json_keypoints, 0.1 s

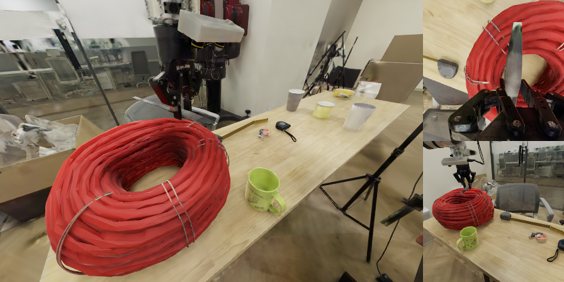R 614 264 273, 7 5 -100, -42 91 2, 28. Camera 303 370 408, 70 -42 -58, -53 -85 -4
{"arm": {"points": [605.4, 258.3, 392.8, 624.2, 242.5, 272.9, 604.1, 286.5, 273.7]}}

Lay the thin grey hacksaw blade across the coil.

{"arm": {"points": [599.8, 245.9, 397.3, 610.7, 240.0, 277.5, 602.7, 258.4, 277.6]}}
